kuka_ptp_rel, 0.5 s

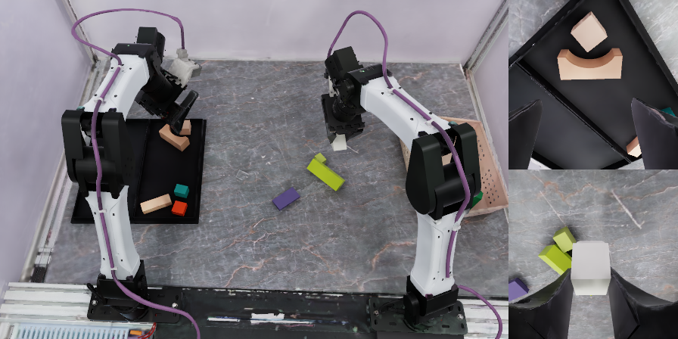R joints 22 117 98 -53 5 11, 406 -147 100, 32 5 -95, 17 -98 1, 31. L joints -2 121 106 -60 9 33, 442 280 105, 24 -18 -95, -59 -81 0, 83. Camera -184 24 955, 50 3 -87, 4 -100 -1

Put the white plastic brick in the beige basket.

R: PTP_REL {A1 -9.86, A2 -2.68, A3 -0.92, A4 -6.04, A5 -2.55, A6 -6.06}
R: GRIP(0.0)
L: GRIP(84.0)
